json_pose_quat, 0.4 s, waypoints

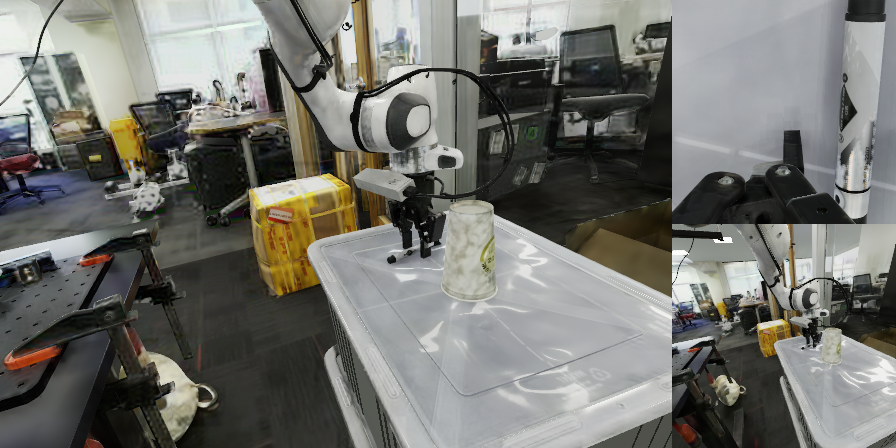R 683 123 10, 0 0 -100, -20 98 0, 51. Camera 345 -469 361, 26 89 -38, 94 -32 -12
{"arm": {"position": [0.683, 0.123, 0.010], "rotation": [0.001, 0.100, -0.995, -0.001], "gripper": 0.051}}

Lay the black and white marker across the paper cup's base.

{"arm": {"position": [0.681, 0.122, 0.011], "rotation": [0.001, 0.099, -0.995, -0.001], "gripper": 0.011}}
